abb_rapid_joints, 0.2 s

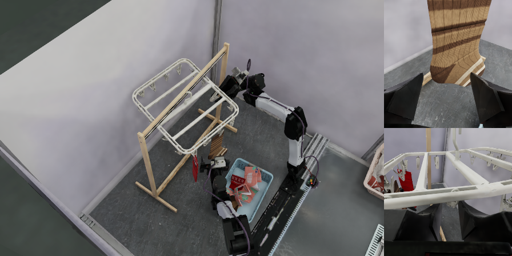R joints -9 108 98 54 -72 34, 470 -208 436, 36 91 22, 91 -39 13, 29. L joints -42 97 48 55 4 2, 367 -41 217, 70 -71 9, -71 -70 -2, 86. Camera 0 612 1563, 33 -45 -83, -80 -59 0
T_ROB_R: MoveAbsJ [-9.2,108.3,98.5,53.7,-72.1,34.4], vmax, fine, tool0;
T_ROB_R: g_MoveTo 29.1;
T_ROB_L: MoveAbsJ [-42.1,97.3,47.9,54.5,3.5,1.5], vmax, fine, tool0;
T_ROB_L: g_MoveTo 85.6;

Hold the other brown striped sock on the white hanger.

T_ROB_R: g_MoveTo 27.0;
T_ROB_L: MoveAbsJ [-42.7,103.7,55.4,52.4,4.7,0.2], vmax, fine, tool0;
T_ROB_L: g_MoveTo 86.2;
